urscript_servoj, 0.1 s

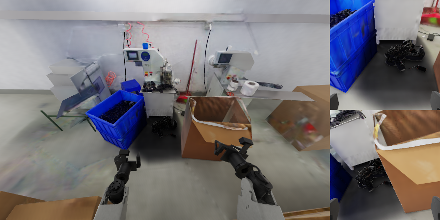R joints 25 6 -8 139 -19 -46 -6, 446 -255 246, 93 -1 -37, -13 -94 -30, 89. L joints -30 4 4 -125 4 25 0, 452 257 128, 94 1 -35, 1 -100 -1, 89. Torso joints -332. Base. Head 0 42. Camera 156 59 751, 74 -1 -67, 0 -100 1
servoj([0.4333, 0.1068, -0.1414, 2.4297, -0.3363, -0.8057, -0.1096]) # right
rq_move(2) # right
servoj([-0.5289, 0.0687, 0.0656, -2.1829, 0.0771, 0.4432, 0.0082]) # left
rq_move(3) # left
set_torso([-0.332])
set_base([0.000, 0.000, 0.0000])
set_head([0.0000, 0.7351])

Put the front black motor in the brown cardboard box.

set_base([0.010, 0.002, -0.0008])
